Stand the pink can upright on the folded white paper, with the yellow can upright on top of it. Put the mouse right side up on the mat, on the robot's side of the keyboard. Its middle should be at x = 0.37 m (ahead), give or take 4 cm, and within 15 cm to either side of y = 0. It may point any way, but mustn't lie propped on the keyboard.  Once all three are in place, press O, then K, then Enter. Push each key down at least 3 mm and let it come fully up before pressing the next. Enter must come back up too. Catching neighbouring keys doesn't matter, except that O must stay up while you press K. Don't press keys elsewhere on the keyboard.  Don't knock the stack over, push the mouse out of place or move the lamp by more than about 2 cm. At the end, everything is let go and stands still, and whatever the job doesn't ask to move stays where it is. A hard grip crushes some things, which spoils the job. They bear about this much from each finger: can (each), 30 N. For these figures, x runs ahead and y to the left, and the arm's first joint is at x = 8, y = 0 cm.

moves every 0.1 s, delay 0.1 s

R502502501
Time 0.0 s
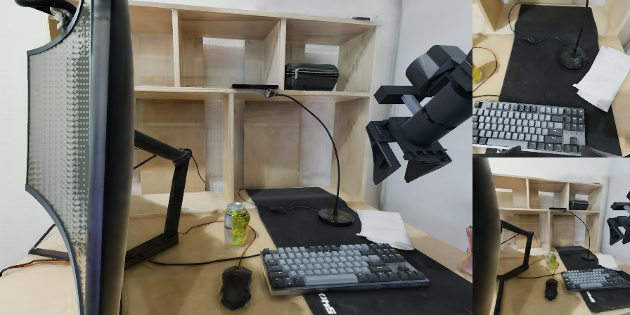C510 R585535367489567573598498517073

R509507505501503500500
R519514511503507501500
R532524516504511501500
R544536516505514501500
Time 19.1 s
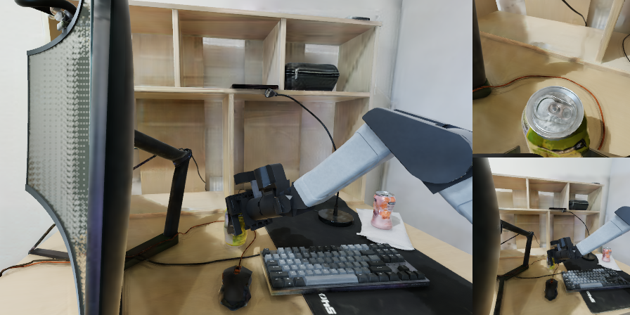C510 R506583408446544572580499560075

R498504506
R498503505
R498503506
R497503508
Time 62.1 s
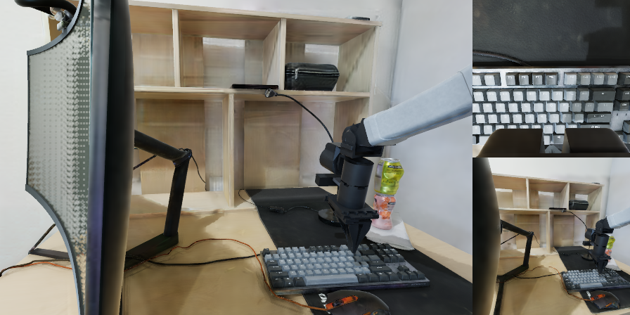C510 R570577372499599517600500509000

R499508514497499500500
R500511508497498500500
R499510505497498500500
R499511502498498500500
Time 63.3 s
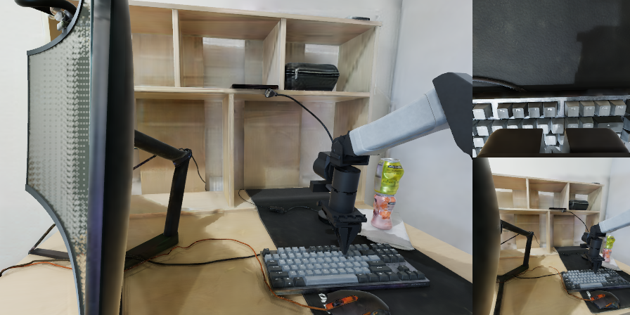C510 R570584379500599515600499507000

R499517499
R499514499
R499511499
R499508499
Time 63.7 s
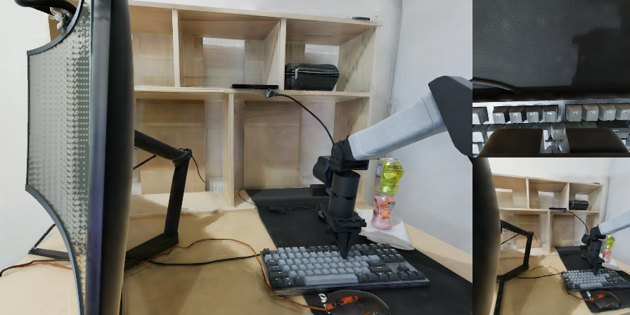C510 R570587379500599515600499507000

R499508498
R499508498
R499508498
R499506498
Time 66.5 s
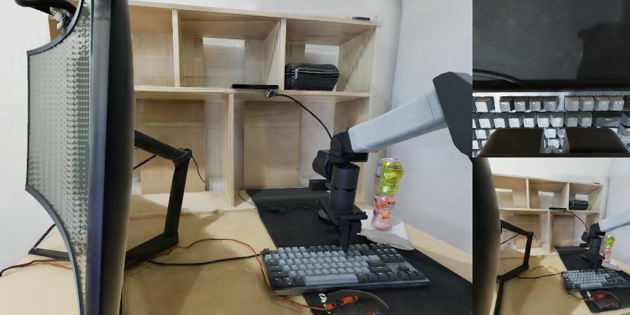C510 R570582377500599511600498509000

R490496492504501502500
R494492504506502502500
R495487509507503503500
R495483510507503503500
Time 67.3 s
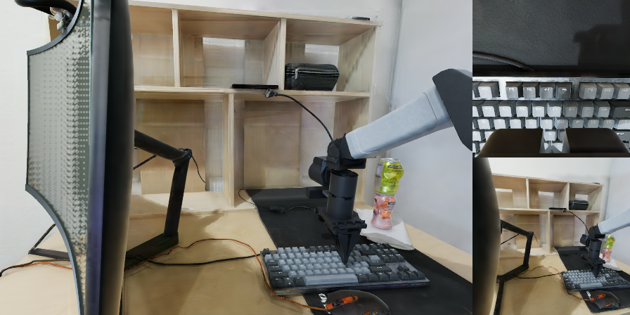C510 R567585372501600510599498511000

R498491505505501502500
R498499504503501501500
R499507502
R499510500
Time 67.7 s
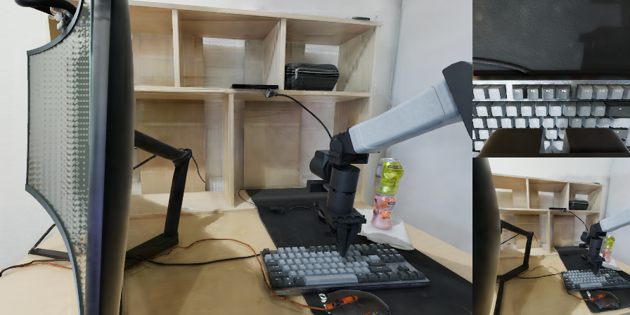C510 R567582374499599515600500509000

R500512499
R500513499
R500514499
R500514499
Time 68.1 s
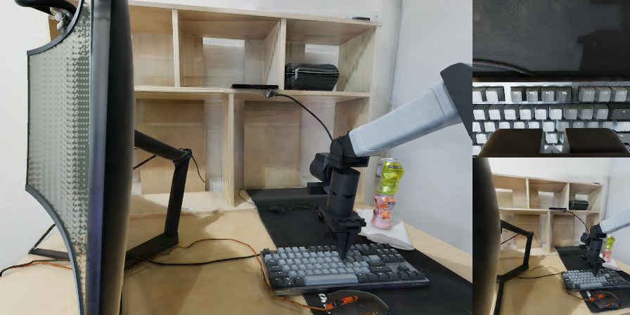C510 R566584374499599515600500509000

R500515499
R501516499
R501517499
R501515499
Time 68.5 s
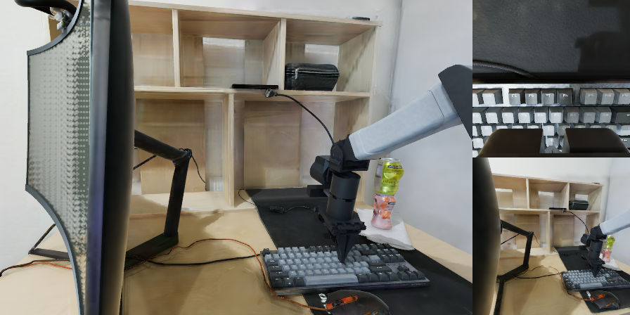C510 R566586374498599516600500509000

R500513498
R500512498
R501512497497500499500
R501512497497500499500
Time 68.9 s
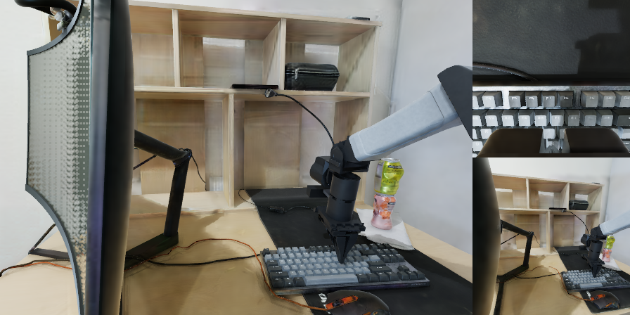C510 R566586375498599517600501509000

R501512496497500499500
R501512496497500499500
R501510496497500499500
R501506497
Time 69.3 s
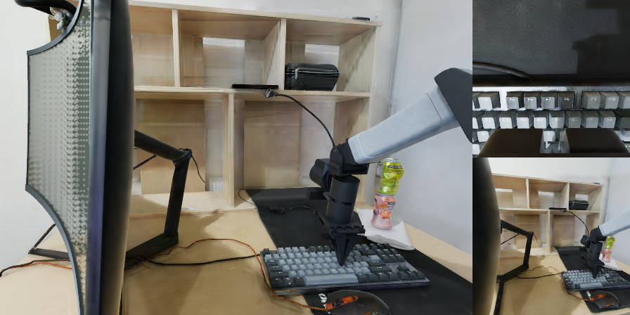C510 R566588374498599516600500509000

R501503497
R501503498
R501493498
R501483498
R501471498
R500459499
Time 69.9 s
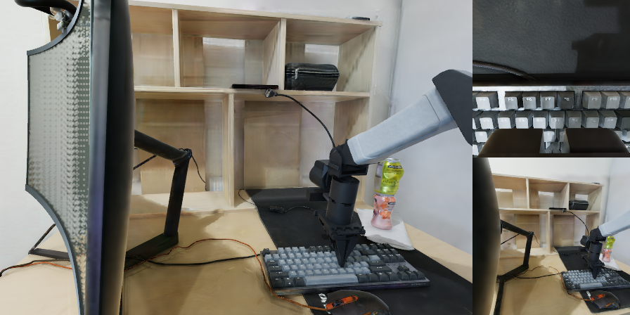C510 R566588374499599515600500509000

R507457501
R515459502
R528469501
R537473503
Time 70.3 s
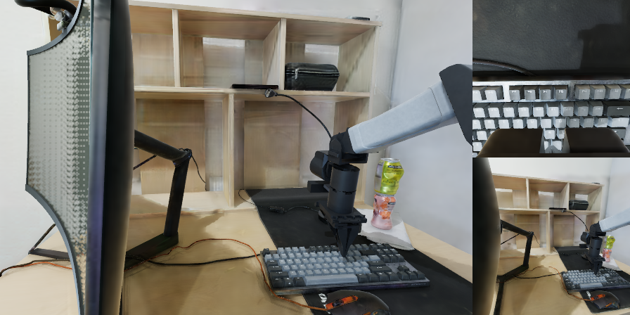C510 R568582374500599512600499508000

R541475506504498501500
R540477506505497501500
R537482503505496501500
R534487503505495501500
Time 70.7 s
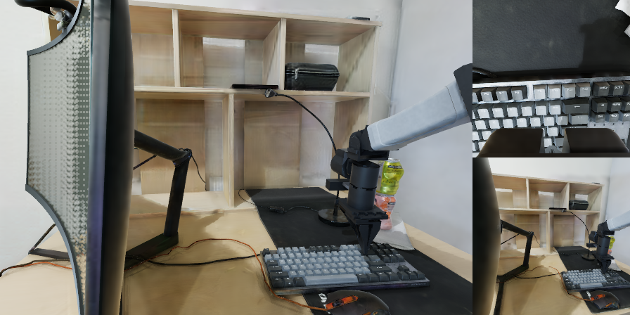C510 R582580375501599510600498505000

R521493504505495502500
R510497507507495502500
R501494509508495502500
R497490510508496502500
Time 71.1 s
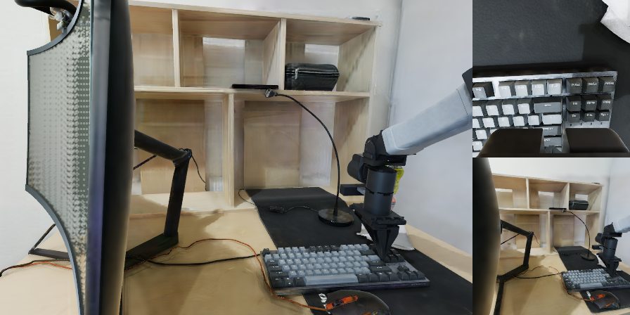C510 R590584374501600508600498505000

R497485511508497502500
R497483511508497501500
R498483509507497501500
R498483508507497501500
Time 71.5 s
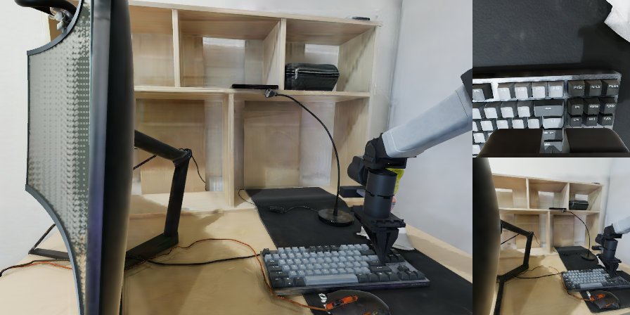C510 R590585374501600509600499506000

R498487508506498501500
R498492507505498501500
R498500504503499501500
R499506502
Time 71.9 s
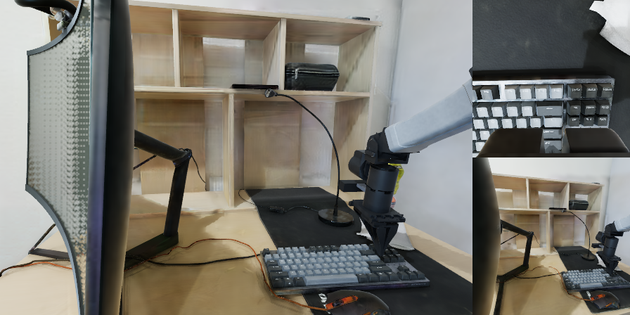C510 R590582376500599514600499508000

R499509500
R499511499
R499512499
R500512499
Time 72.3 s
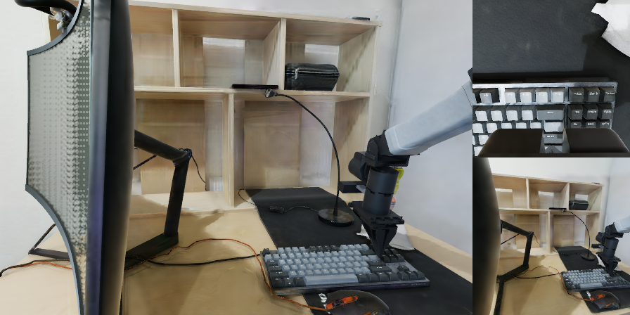C510 R590584376499599515600500508000

R500513499
R499514499
R500515498
R500516498
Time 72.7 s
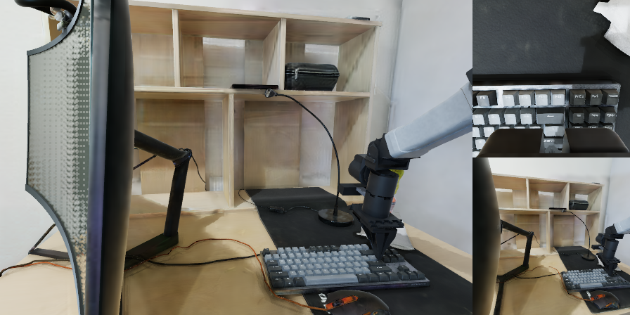C510 R589585377499599516600500508000

R500515498
R500512498
R500511497
R500511496497500499500
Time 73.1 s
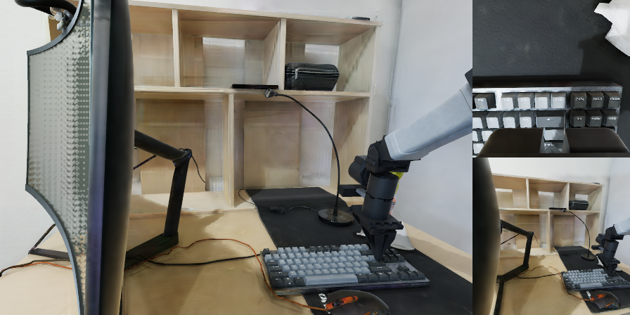C510 R589586377499598517600500508000

R500511496497500499500
R500511495496500499500
R500510496496500499500
R500509496497500499500
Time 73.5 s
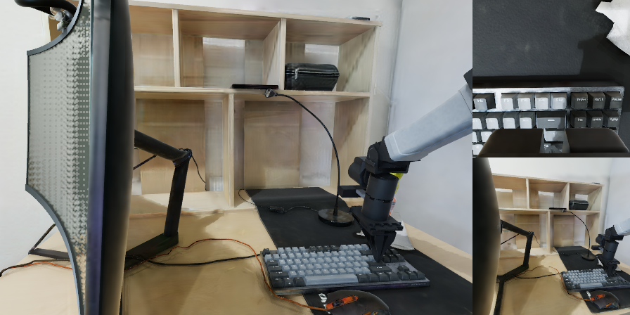C510 R589587377499599517600500508000

R501505497
R501503498
R500503498
R500492498
R500482498
R500469497
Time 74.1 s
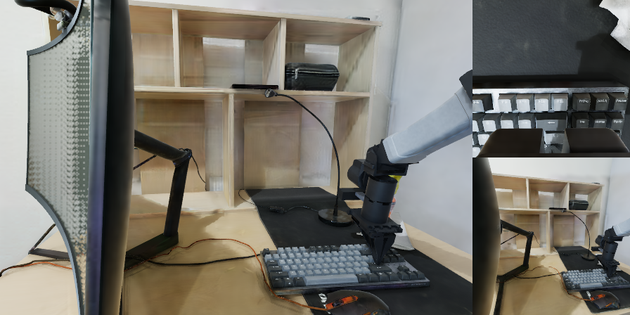C510 R589588377499599515600500508000

R501457497
R504451494504500501540
R508447489508500501540
R513446482512500501540
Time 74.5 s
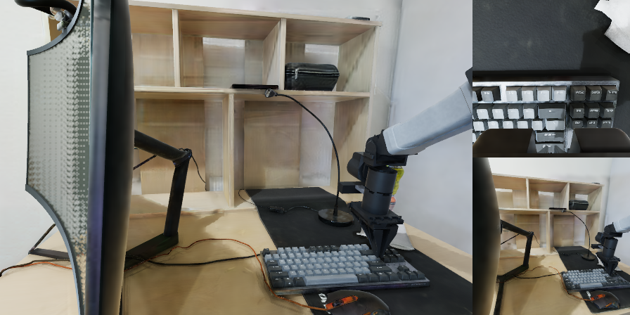C510 R589582376499599514600500509018

R516448477515500501540
R520454475516501501528
R521459478517501502517
R519460483519500502500
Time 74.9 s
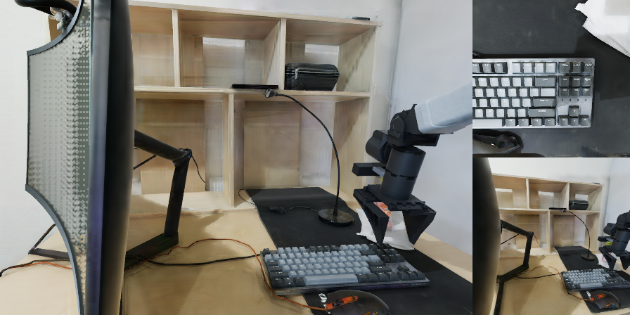C510 R593569367499597524600499509074

R517459485520499502500
R516459485520499502500
R516459484520499502500
R514465486517499501500
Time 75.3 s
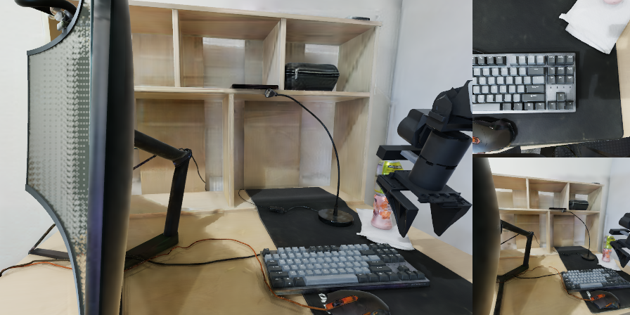C510 R599560359497592538600500508074

R512470488515499501500
R507479495510498501500
R504486498507499501500
R501490501505499501500
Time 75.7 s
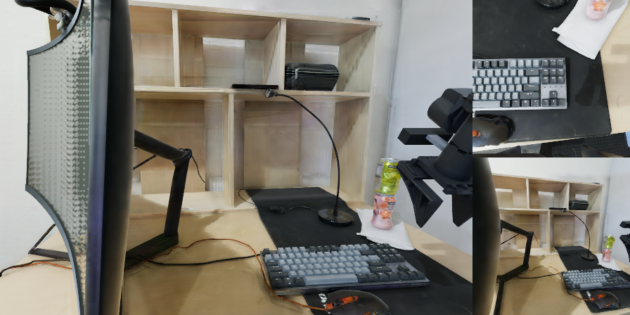C510 R602553355497588548600499508074

R500491501504499501500
R501491501505499500500
R501491501505500500500
R502491501504500500500
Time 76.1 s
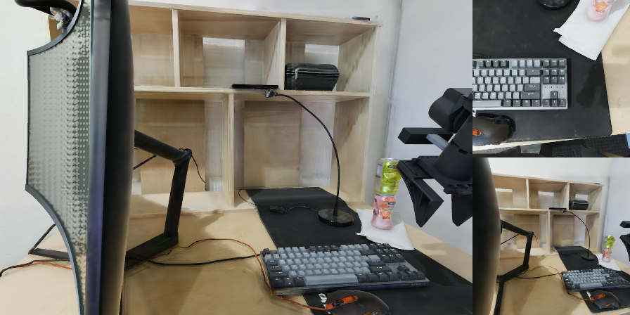C510 R602553355496587549600500509074

R501492501503500500500
R501496501
R500497501
R500498501
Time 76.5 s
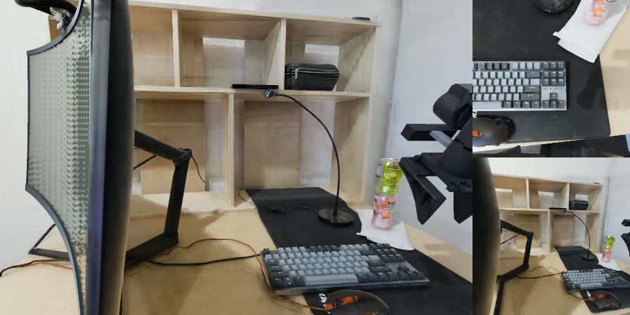C510 R603551355496586551600500509074

R500498501
R500498501
R500498501
R500498501
R500498501
R500498501
R500498501
R500498501
R500498501
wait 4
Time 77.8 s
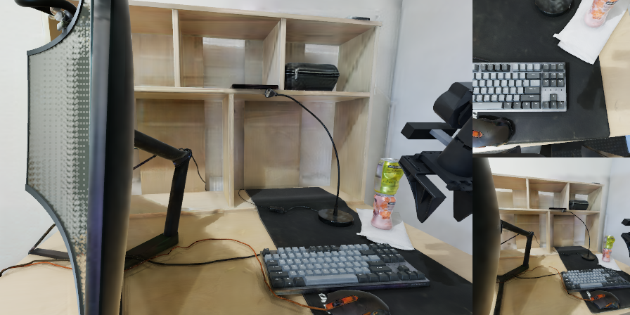C510 R603551356496586552600500509074

hold
hold
hold
hold
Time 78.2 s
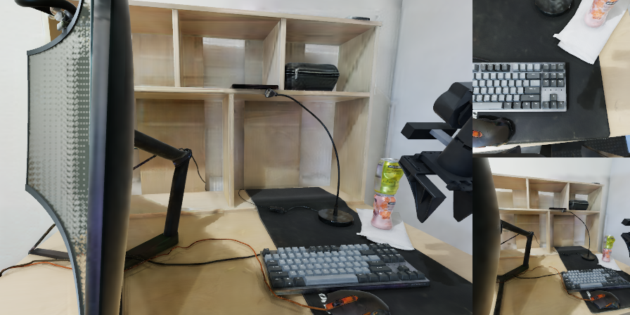C510 R603551356496586552600500509074

hold
hold
hold
hold
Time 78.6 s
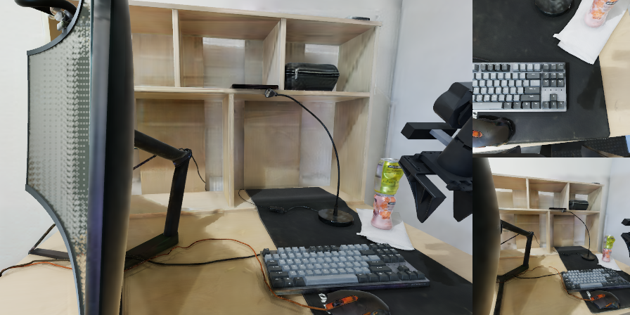C510 R603551356496586552600500509074

hold
hold
hold
hold
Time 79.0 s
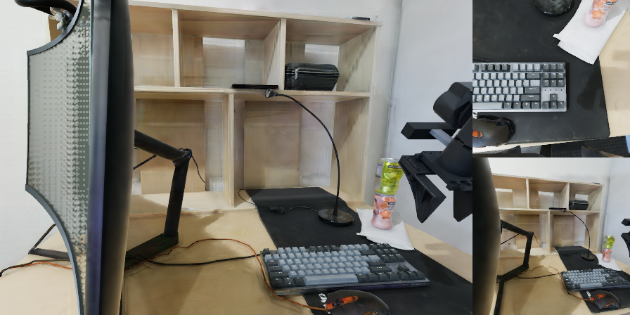C510 R603551356496586552600500509074

done
